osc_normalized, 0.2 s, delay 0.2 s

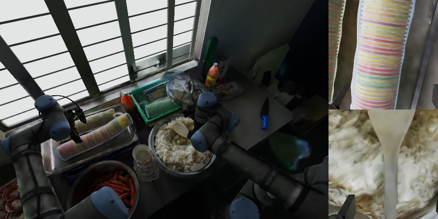R 409 -351 257, 1 0 -100, 17 -98 0, 88. L 739 216 270, 3 -8 -100, -99 -10 -3, 88. Camera 71 68 1129, 53 -32 -78, -52 -85 0

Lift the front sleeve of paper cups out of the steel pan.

[0.000, 0.000, 0.000, 0.000, 0.000, 0.000, -0.99, 0.014, -0.022, -0.019, 0.003, 0.009, -0.020, -1.00]
